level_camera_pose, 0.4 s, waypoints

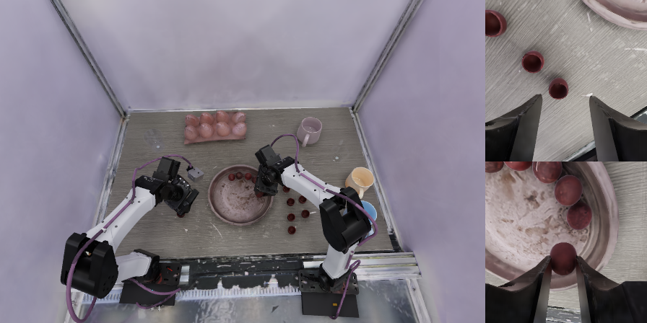R 75 930 408, -18 95 26, 96 23 -17, 28. L -218 908 348, 30 92 26, 75 -5 -66, 55. Camera 1002, 0 86 50, 100 0 0
R519733352482595526596523483028 L446727337530592526575495434055

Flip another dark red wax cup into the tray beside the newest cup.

R521735351499597526597507477023 L441731335517597518578498438055
